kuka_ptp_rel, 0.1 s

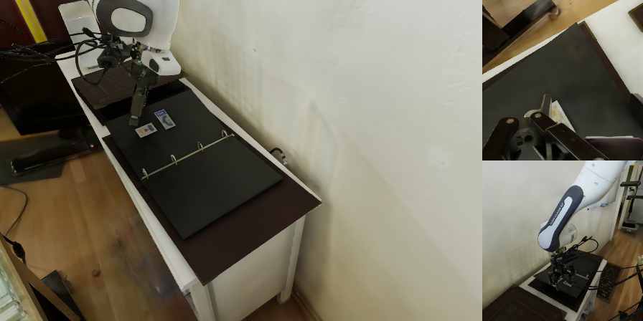R joints 30 47 -20 -111 39 128 22, 478 131 65, -37 18 -91, 62 78 -10, 80. Camera 182 -589 570, 50 52 -69, 70 -72 -3

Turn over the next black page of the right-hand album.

PTP_REL {A1 0.05, A2 -0.49, A3 -0.16, A4 -0.37, A5 -0.07, A6 -0.09, A7 0.08}
GRIP(79.8)
